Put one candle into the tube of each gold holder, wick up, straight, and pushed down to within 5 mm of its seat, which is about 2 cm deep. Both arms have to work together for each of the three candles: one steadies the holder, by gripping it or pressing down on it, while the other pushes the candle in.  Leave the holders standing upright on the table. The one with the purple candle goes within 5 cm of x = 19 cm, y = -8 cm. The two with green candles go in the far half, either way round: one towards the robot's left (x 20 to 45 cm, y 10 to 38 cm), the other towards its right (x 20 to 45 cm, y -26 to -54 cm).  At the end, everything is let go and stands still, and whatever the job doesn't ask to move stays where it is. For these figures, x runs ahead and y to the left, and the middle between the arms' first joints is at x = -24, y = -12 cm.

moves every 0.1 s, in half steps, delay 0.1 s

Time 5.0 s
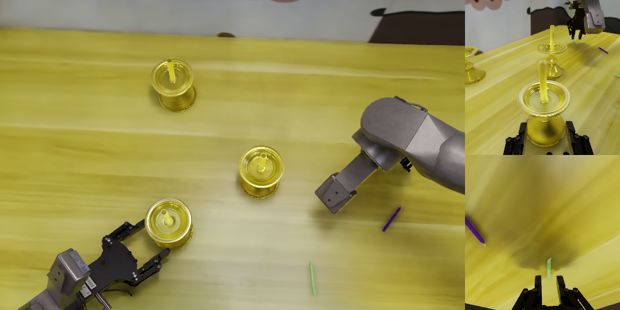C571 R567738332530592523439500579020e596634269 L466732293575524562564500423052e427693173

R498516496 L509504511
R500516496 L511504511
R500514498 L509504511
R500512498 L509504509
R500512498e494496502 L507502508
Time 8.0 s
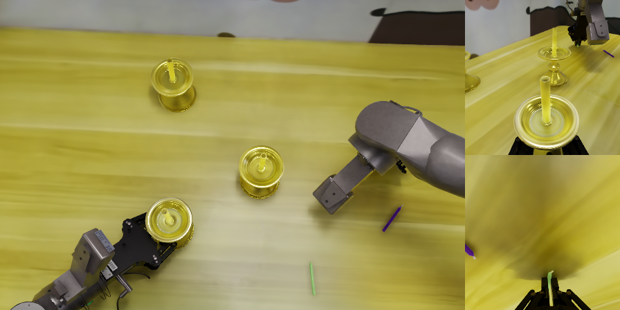C571 R567743333530592524439500579003e594635271 L473733299575525562564500423030e429697179

R454470503495504516498 L487490515
R438454506494506523498 L479486522500496500490
R413438512492510531498 L474484528
R399430513493512537498 L472482534502496500490
R387428516493510539498 L468484536502496500490
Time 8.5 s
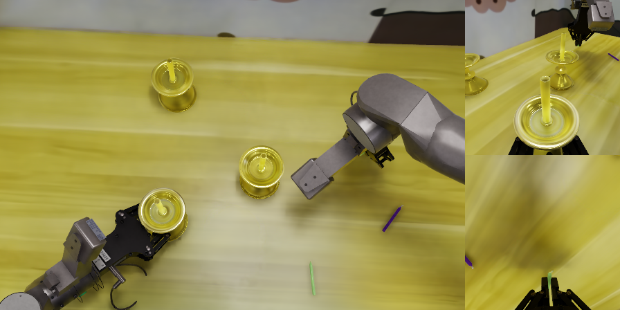C571 R551735332513598515444494583003e593634271 L470730303574525562564499424030e428698181

R385432516491510537498 L468492534500494500490
R383434514491512537498 L468496532
R382438510491512537498 L468496532500496500490
R382444506489510537498 L466496534500496502490
R382446506489510537498 L466496534500494502490
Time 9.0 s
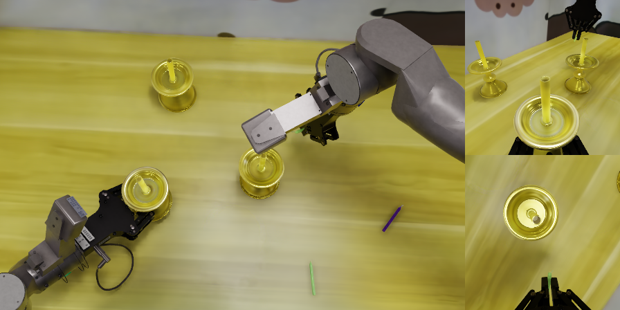C571 R522719335480598506456485589003e588634273 L463728311572524565567499426030e426699187

R380448502487512537498 L468498534
R378450499487512537498 L468498532500494500490
R375454497487510537498 L466498532
R377456495487510537498 L466498534500494500490
R377456493485512537498 L466500534
